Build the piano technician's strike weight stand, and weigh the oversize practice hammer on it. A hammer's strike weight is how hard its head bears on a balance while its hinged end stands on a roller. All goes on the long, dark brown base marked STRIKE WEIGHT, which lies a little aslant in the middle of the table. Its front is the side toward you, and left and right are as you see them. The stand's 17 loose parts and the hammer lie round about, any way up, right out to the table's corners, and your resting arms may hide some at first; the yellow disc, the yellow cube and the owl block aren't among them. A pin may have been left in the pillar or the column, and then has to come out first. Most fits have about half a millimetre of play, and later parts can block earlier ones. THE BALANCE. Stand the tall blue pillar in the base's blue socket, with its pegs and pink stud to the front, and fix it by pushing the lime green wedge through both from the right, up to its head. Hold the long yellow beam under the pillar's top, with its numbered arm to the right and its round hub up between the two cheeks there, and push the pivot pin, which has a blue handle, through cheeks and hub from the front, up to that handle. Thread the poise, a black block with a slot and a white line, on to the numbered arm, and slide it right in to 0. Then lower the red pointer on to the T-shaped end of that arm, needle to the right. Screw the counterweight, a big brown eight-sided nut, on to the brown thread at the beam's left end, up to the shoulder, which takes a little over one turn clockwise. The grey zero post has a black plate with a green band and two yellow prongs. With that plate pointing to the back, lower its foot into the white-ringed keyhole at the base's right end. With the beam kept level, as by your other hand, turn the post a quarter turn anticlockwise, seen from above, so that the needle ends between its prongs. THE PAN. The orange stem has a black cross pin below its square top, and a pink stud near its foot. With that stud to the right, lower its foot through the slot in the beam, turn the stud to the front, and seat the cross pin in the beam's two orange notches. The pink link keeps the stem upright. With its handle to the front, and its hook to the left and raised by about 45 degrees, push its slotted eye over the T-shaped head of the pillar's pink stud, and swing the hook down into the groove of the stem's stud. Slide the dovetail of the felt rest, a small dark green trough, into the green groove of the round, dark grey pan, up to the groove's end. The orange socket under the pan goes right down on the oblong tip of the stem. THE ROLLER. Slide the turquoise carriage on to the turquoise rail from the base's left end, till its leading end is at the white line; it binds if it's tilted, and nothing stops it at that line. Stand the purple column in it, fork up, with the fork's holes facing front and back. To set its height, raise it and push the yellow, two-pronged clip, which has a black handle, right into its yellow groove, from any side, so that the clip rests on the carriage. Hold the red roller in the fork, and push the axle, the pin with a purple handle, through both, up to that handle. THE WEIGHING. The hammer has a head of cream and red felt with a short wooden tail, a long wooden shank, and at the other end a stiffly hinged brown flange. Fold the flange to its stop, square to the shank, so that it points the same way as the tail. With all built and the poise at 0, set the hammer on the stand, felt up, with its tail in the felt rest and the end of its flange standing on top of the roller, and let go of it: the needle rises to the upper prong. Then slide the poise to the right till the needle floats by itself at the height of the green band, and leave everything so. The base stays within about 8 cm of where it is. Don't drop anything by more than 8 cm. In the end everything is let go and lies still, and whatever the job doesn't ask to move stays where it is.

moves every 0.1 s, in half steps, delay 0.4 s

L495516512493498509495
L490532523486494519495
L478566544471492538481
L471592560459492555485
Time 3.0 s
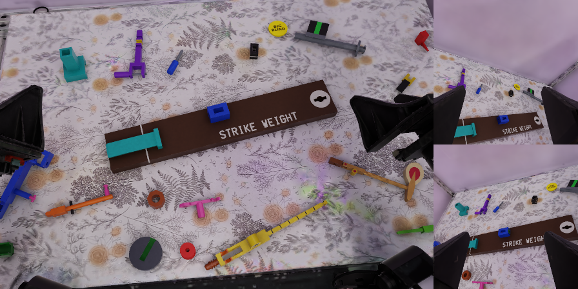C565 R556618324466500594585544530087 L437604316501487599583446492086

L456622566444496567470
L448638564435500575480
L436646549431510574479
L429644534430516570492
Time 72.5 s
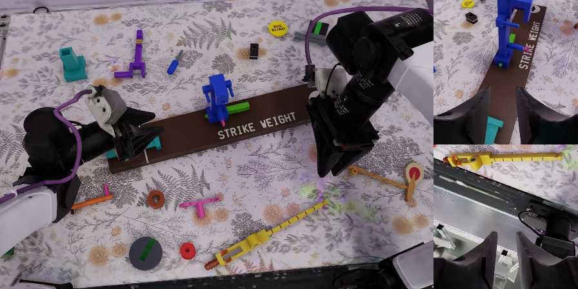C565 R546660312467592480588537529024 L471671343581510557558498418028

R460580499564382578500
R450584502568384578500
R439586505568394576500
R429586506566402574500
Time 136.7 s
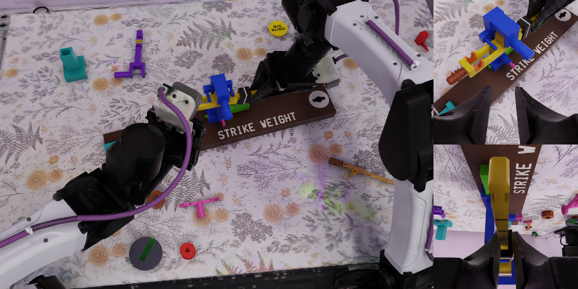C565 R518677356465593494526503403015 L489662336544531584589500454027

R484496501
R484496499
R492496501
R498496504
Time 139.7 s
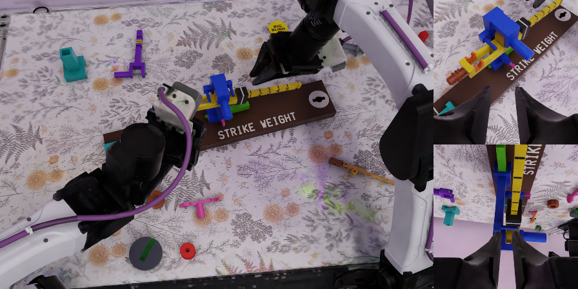C565 R519664360463593500525510404015 L489662336544531584589500454027

R667556607535492423510
R671560611533494419505
R669558615533496419505
R666554621535496419500
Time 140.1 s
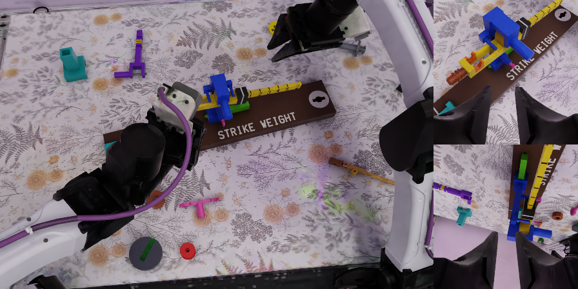C565 R530656369475595516529523407025 L489662336544531584589500454027

R674552621531500416500
R684558618528504414500
R693570611522510412500
R698578601518514411500
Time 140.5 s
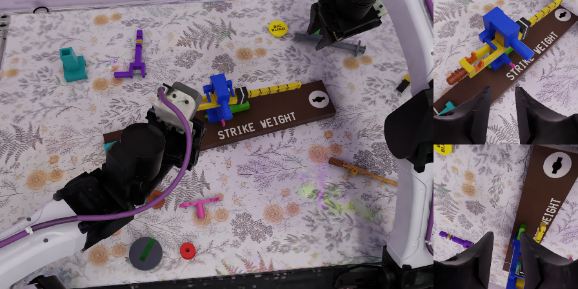C565 R553661382505595530539526412033 L489662336544531584589500454027

R699582589514518411500
R696582583514520413500
R681586568509522420500
R666590555508524428500
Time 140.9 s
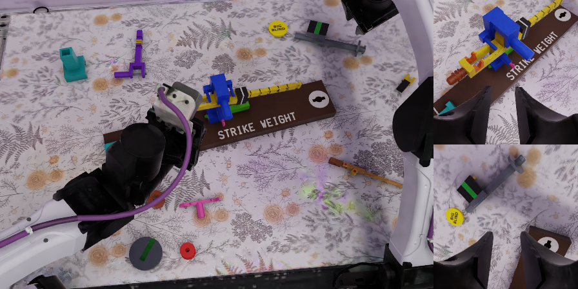C565 R577667396535584542547523415033 L489662336544531584589500454027

R635582544507522444500
R611574536506518456500
R584552531507514468500
R566538526506510476500
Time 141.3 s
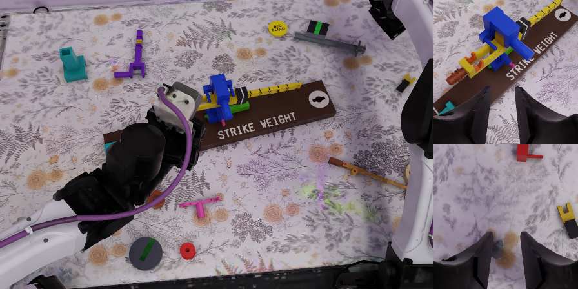C565 R602680405563566542548510413033 L489662336544531584589500454027

R545526514504508482500
R530520507501508486500
R520520502499508486500
R516522499499508488500
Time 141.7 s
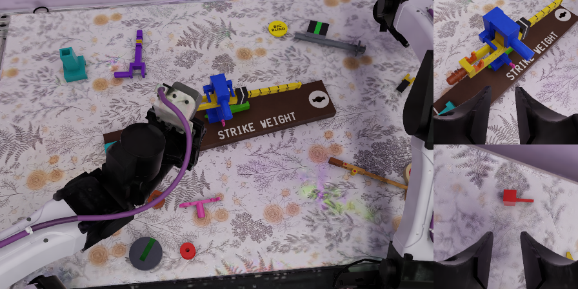C565 R617690410574555540545504411033 L489662336544531584589500454027

R516522497499508488500
R514522497499508488500
R512524495497508490500
R509520493497506492500
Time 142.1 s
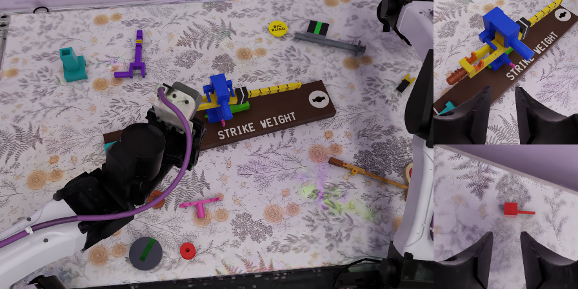C565 R619690412575552541545505411033 L489662336544531584589500454027

R505510494496504496500
R502498496
R500492500
R498492502
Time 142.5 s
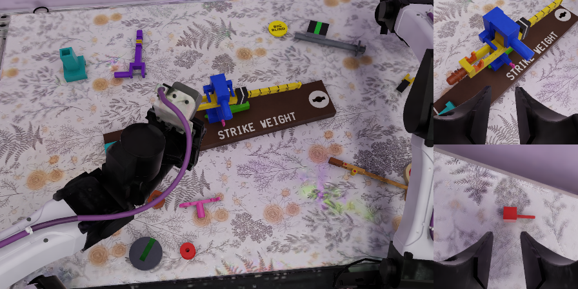C565 R621693412578550539543503410033 L489662336544531584589500454027

R496494502
R498494502
R496494502
R498492502
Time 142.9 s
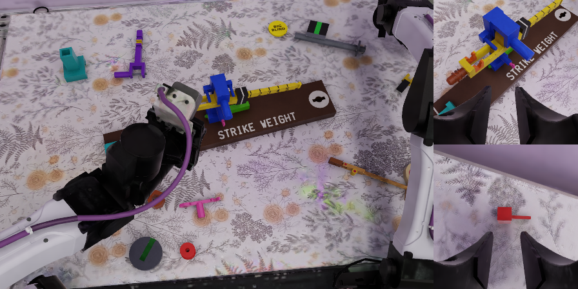C565 R622694411579549537542501409033 L489662336544531584589500454027

R498494502
R498494502
R498494502
R507500507502502500500
R517506512502504500500
R519508516504506500500
R523520512
R528532502496504502500
R530532497496504502500
R528526498
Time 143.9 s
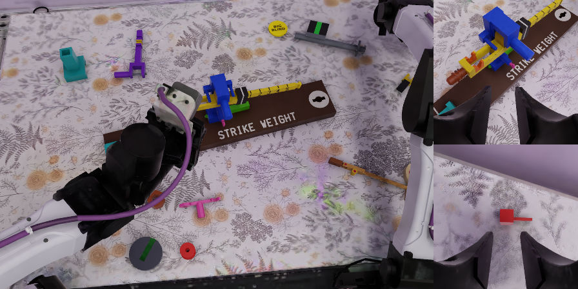C565 R622692412579548538542503409034 L489662336544531584589500454027

R522520502
R518520506
R515520507
R517522508
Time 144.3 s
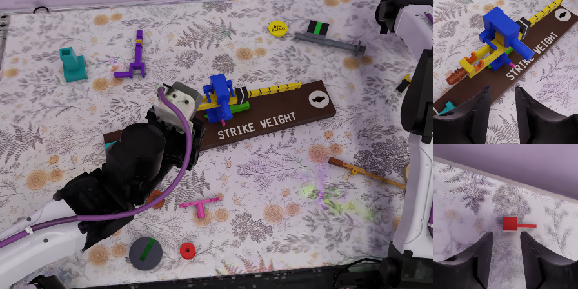C565 R624694413580548537540503409034 L489662336544531584589500454027

R516520505
R514516505
R510514505
R508514505
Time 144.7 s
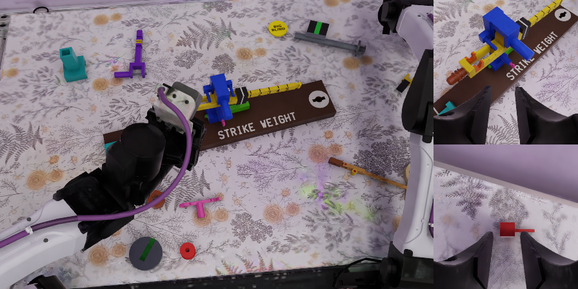C565 R626695414580548536540503408034 L489662336544531584589500454027

R507514507
R507514507
R505510506500500502466
R502504504502498500466
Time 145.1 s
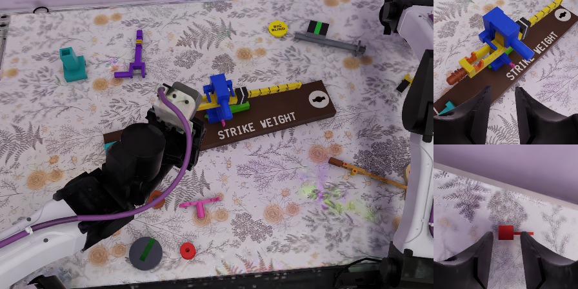C565 R626695414580548535539502408034 L489662336544531584589500454027

R498498504502498500479
R496496502500498500485
R496498498500500500485
R496500496498500500485
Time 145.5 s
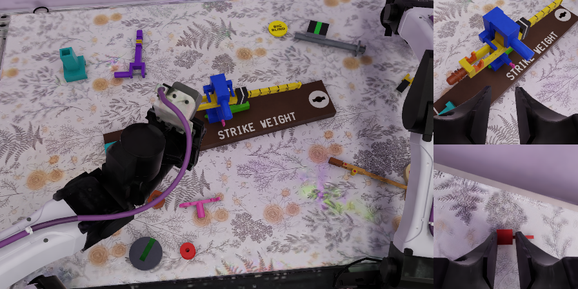C565 R628698414580549535539502408019 L489662336544531584589500454027

R498500496
R498500496
R498500496
R498500496
R498500496
R498500496
R498498496
R498498496
R498498496
R498498496
R498498496
R498498496
R498498496
R500478496 L508490503505506494500
R500458496 L518482504509512489500
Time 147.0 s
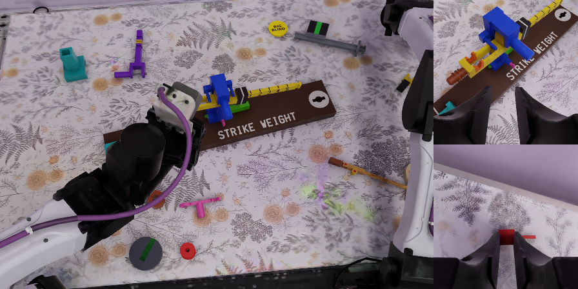C565 R628698415580548536540502408016 L489662336544531584589500454027

R486436499500496502490 L528472502514520483500
R471416506502490502490 L534468503516526481500
R441392513507478507490 L534468499520530482500
R412368522513466509490 L535466495521534484500
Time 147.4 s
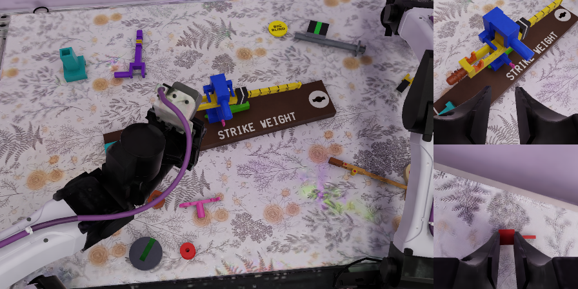C565 R628698414580549535540502408016 L490662336545530584588499453027

R374354517515450513490 L533466491523534484500
R347362505511438515490 L533464489525536484500
R334382488509428515490 L531464485527536486500
R331398481509424515490 L528464482527536486500
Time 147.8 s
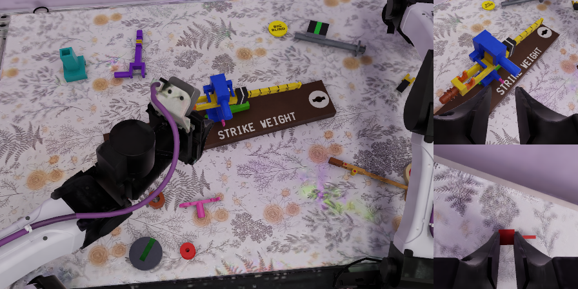C565 R625693411578552535543497410016 L494656337555519582584494445027

R332412469511422515490 L524466480527532488500
R332414465515420515490 L520470480525528490500
R334420451519418514490 L515482483518520496500
R332424441521414514490 L509494487512514499500
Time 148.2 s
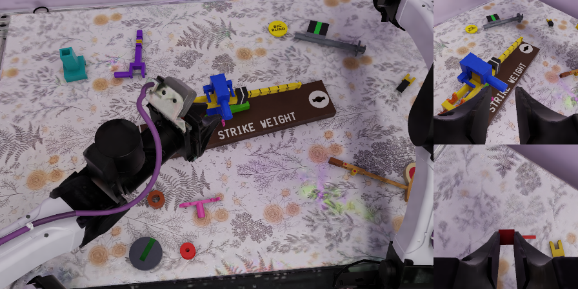C565 R604675408561557555566502425016 L498650337567506574575494434027

R335432430525414512490 L505504492506508501500
R338440424527412512490 L501510494504506502500
R350454419529414511490 L500514496
R360462420531418511490 L498516496
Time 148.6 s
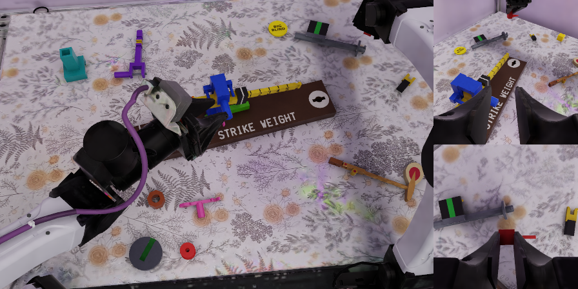C565 R581667396534561572588506454016 L501644336574495567567496425027

R381474432531428511490 L498516498
R397480443529436511490 L500510498
R420486471527452510490
R436492492525466510490
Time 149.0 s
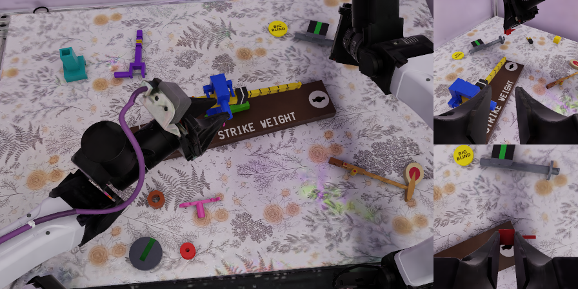C565 R561664379500559581599512491016 L501644335576493565565497424027

R453494514523478508490
R462494523521486508490
R470480527519490508490
R473472530519492510490
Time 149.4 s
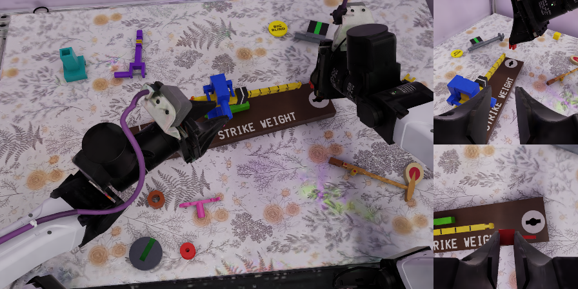C565 R549668366477555580597514519016 L501645335577494564564499423027

R475470530517492508490
R476474526515492507490
R478476524513492507490
R478478524511492507490
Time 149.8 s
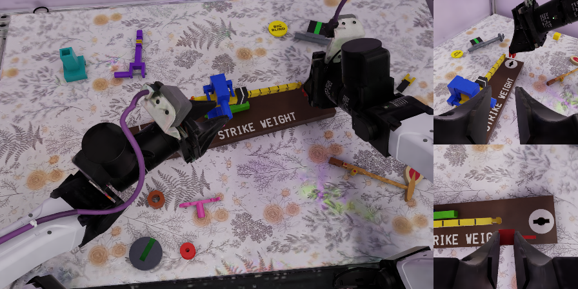C565 R547671365473553580596514523016 L501645335577494564564499423027

R480480520511494507490
R484484519508496505490
R489486513506498503490
R493488509
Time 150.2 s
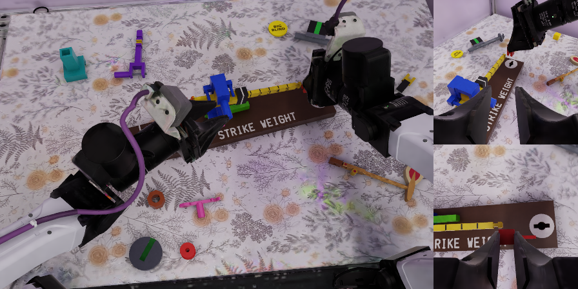C565 R546670366472550582596514524016 L501645335577494564564499423027

R497488506
R499488506
R500488504
R500490504
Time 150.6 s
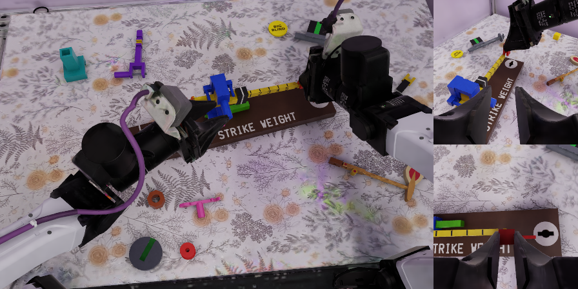C565 R545669368469548582595515527016 L501645335577494564564499423027

hold
hold
R502506498
R500506496
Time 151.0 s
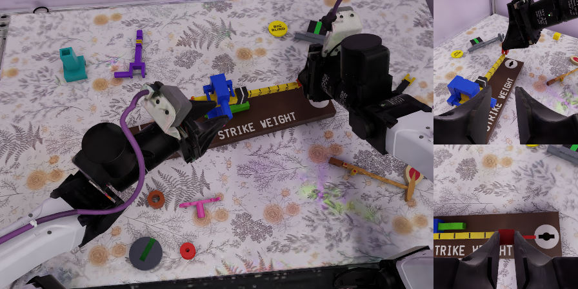C565 R544668368469546583595515527016 L501645335577494564564499423027

R500506496
R500506496
R502504498
R502504498
R502504498
R502504498
R502504498
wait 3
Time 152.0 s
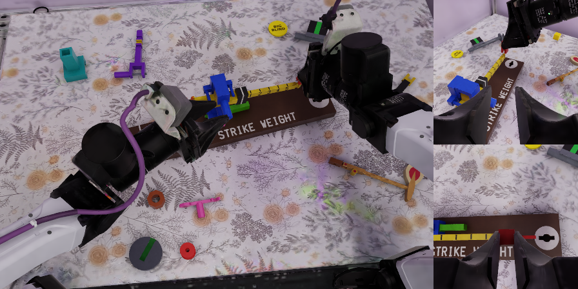C565 R544667369469546583595515528016 L501645335577494564564499423027

R500504504502500498490
R499508506504500496490
R499508506
R501504506
R501500506506502501490
R500500504506502501490
R502500504
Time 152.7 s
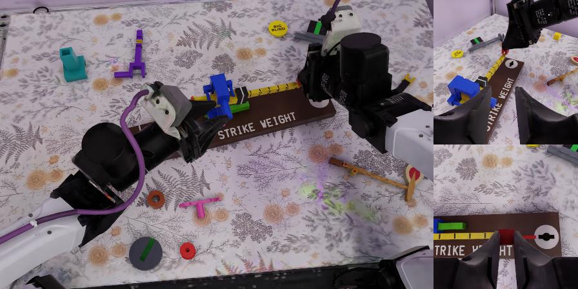C565 R544668369469547582595514528016 L501645335576494564564499423027

hold
R502504500
R502506498
R502506498
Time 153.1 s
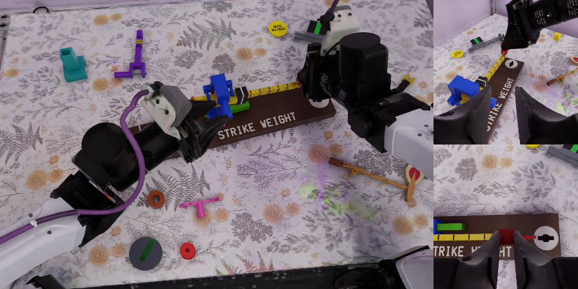C565 R544668369469547583595514528016 L501645335576494564564499423027

hold
hold
hold
hold
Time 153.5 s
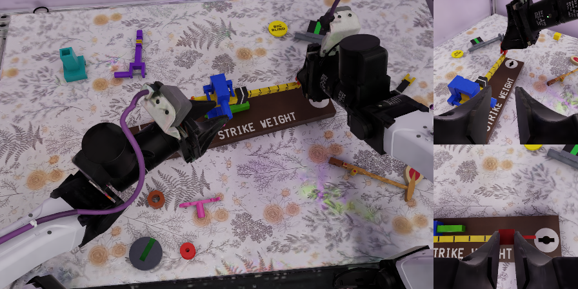C565 R544668369468545583595514528016 L501645335576494564564499423027

hold
hold
R500504498
R500506498
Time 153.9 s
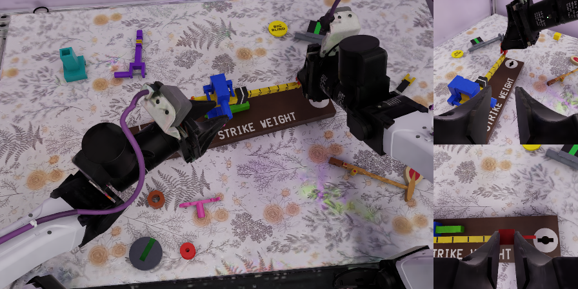C565 R544668369469545584595513528016 L501645335576494564564499423027

R498508498
R498508500
R498508500
R498510500
R500512500
R500514500
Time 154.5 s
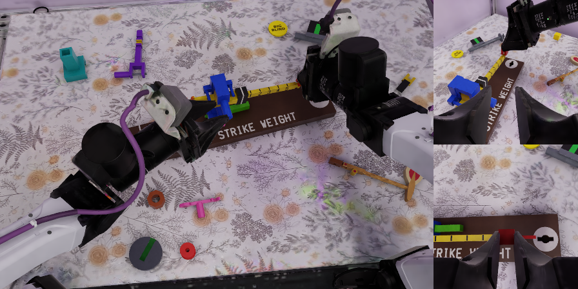C565 R544669369469545584595513528017 L501645335576494564564499423027

R500512502
R500510502
R500506502
R500504502
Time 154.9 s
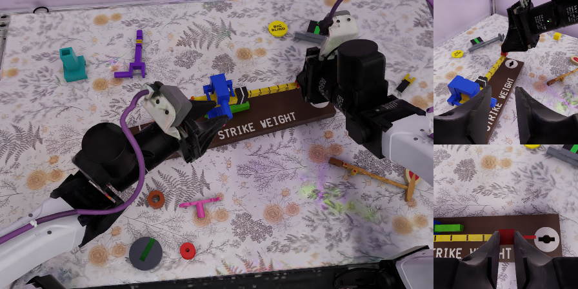C565 R544670369469545584595513528017 L501645335576494564564499423027

R500504502
R500504502
hold
hold
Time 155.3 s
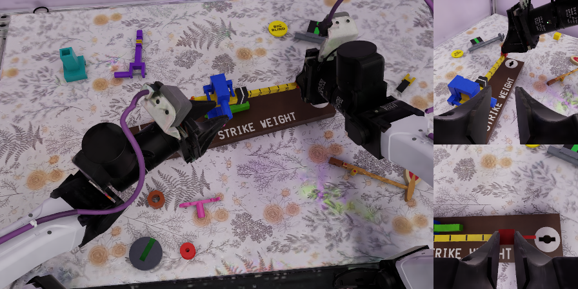C565 R544671369469545584595513528017 L501645335576494564564499423027

hold
hold
R500504500
R500510500
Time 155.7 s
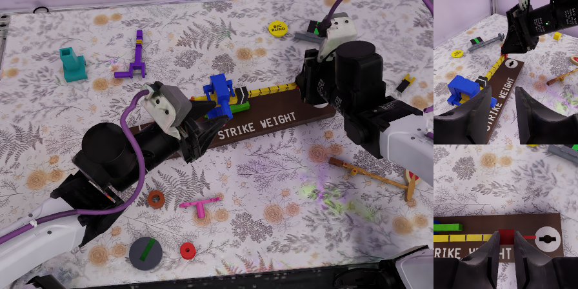C565 R544671369469545584595513528017 L501645335576494564564499423027

R500514500
R498518500
R500516500
R500510500
R500510498
R500512496
R500512496
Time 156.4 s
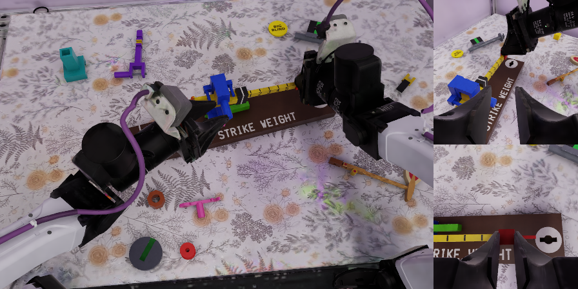C565 R543673369469545584595513528017 L501645335576494564564499423027

R500512496
R500510496
R500510496
R500510496
